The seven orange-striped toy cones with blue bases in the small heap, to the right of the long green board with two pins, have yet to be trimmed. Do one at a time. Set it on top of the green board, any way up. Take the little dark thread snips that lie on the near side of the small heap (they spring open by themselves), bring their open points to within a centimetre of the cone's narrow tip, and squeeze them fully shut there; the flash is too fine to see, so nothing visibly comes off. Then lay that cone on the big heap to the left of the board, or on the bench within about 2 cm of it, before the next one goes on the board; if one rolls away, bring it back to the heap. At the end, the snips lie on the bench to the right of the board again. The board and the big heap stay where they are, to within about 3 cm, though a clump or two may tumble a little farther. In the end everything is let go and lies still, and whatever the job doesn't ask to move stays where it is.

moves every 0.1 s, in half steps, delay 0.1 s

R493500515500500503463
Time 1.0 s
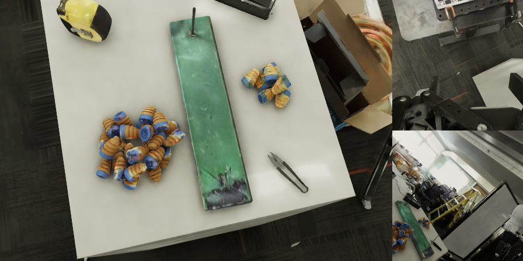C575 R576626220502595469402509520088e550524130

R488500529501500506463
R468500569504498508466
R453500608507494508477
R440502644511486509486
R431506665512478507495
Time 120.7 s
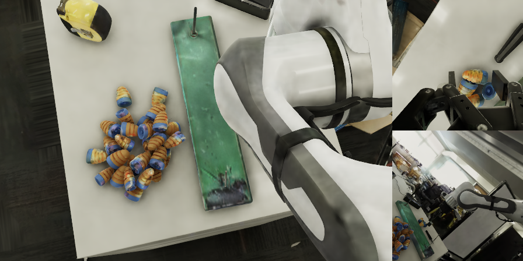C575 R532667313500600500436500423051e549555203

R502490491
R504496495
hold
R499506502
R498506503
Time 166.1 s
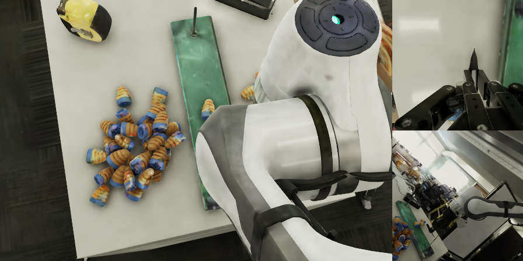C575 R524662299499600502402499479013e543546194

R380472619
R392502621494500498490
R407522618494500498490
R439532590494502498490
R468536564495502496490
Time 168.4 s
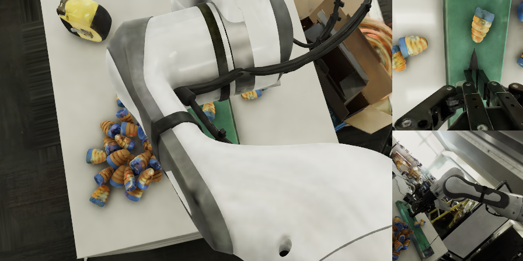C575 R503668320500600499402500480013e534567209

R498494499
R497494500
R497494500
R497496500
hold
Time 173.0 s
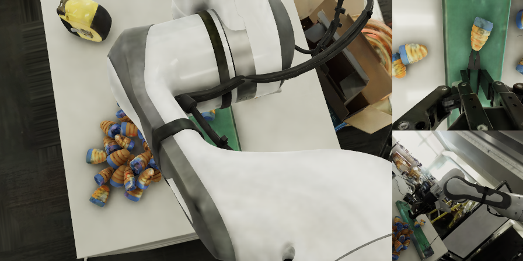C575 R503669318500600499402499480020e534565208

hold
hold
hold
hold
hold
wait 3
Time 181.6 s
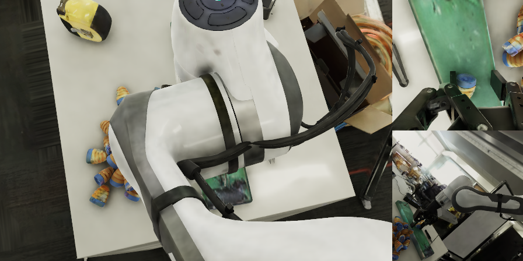C575 R504669302500600499400500507048e535551199

R504492508
R502492504
R500492500
R500494497
R501496496
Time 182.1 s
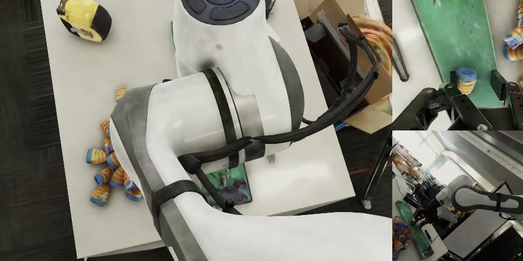C575 R505668304499600500400499508048e535552199

R502498494
R502498494
R502498494
R502498494
R502498494
R501498496
R502498497
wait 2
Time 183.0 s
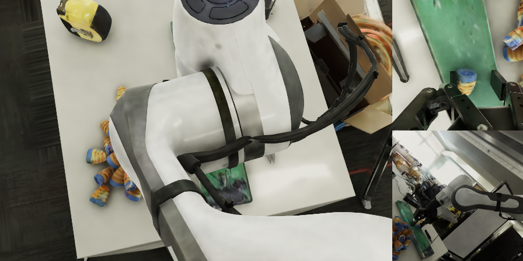C575 R505668303500600500400500508048e535552199

hold
hold
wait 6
R498492499
R498484499
R503468500
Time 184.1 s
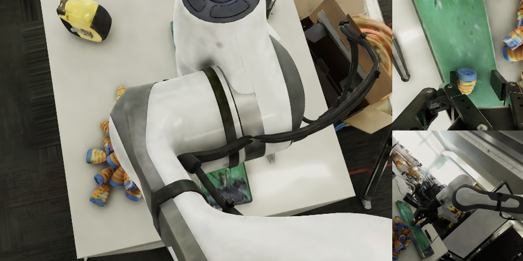C575 R505668303500600500400500507048e535551198

R506454499
R511458499500498500500
R516468500
R513484500
R510498500
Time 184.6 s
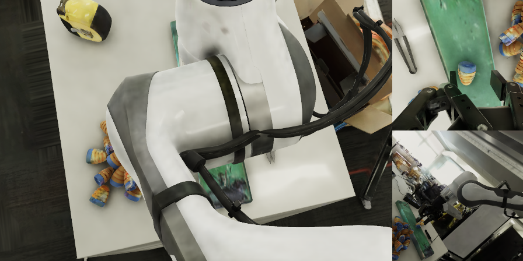C575 R506660303500600500400500507048e536549196

R504504498
R501506498
R501506498
R501506498
R501506498
R500504500
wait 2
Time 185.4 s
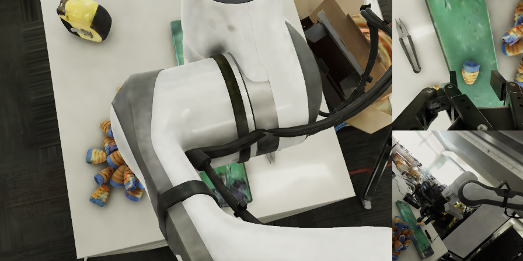C575 R507661303500600499400500507048e536548196

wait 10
R499516504500508500500
R499530507500516500500
R499544507500516500500
R498552509501512498500
R499540507501510498500
R501526506503508500500
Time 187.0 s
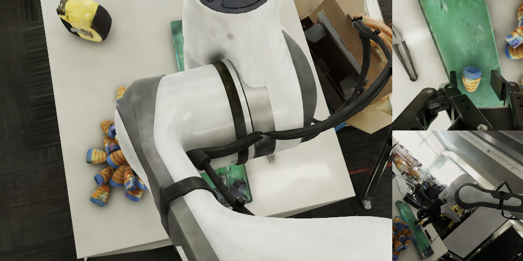C575 R507667302499600498401499511048e536550198

R502510507504506498500
R502500507504506498500
R503498505502506497500
R503498502502506497500
R503500502502506497460
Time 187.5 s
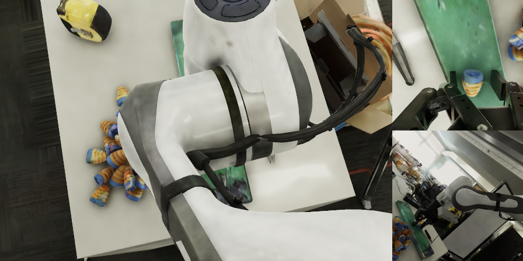C575 R507669303499600499401499511048e536552199

R503500502502504497460
R503500502501502498460
R503500500501500498470
R504502498500500497479
R504502498500500497480
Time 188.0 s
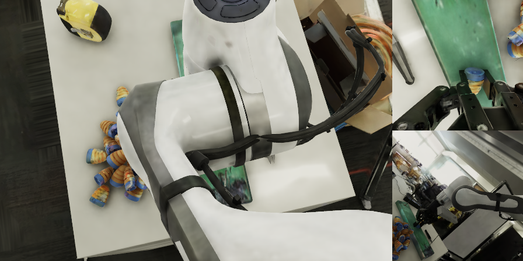C575 R507669304499600500401499513025e536552199

R502502497500500497480
R502502497
R502502497
R502502497
R502502497
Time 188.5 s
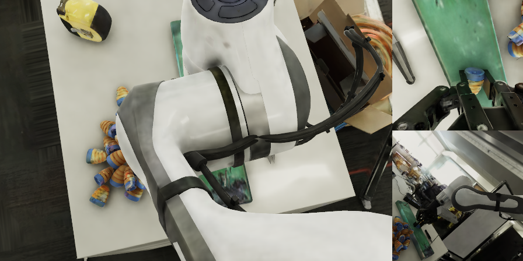C575 R507669304500600500401500514025e535552199

R502502497
R502502497
R502502497
R502502497
R502502497
R502488497
R502474497
R484440495499510502490
R463406491499522502490
R417394486499554502490
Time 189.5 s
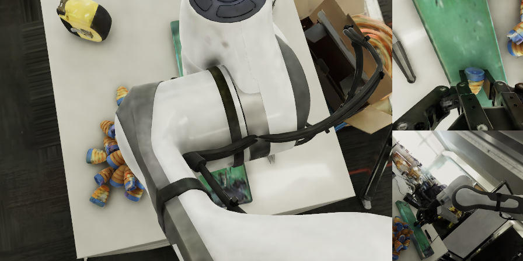C575 R506667304500600500401500516025e534551198

R375396481499582502490
R342422477498602503490
R326450478498612503490
R326476482496616505490
R329492487496618505490
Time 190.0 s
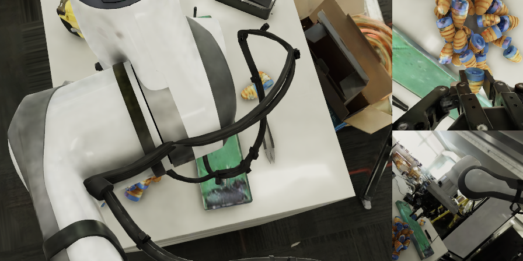C575 R481653298502600502429500570025e524549193

R333518493496618505490
R334538497496616505490
R368566503496588505490
R397586508496560505490
R440578514496534505490
